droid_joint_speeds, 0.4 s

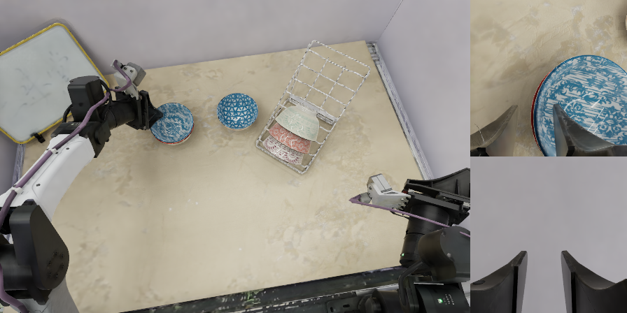R joints -10 29 15 8 25 -106, 234 -451 234, 81 -58 -10, 26 20 94, 31. L joints -7 129 98 -7 31 10, 569 152 79, 60 -60 -53, -61 -77 18, 31. Camera 143 -16 738, 36 -4 -93, -15 -99 -1

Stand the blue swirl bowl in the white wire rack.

[0.00, 0.00, 0.00, 0.00, 0.00, 0.00, 0.63, 0.00, 0.00, -0.01, 0.01, 0.00, 0.00, 0.68]
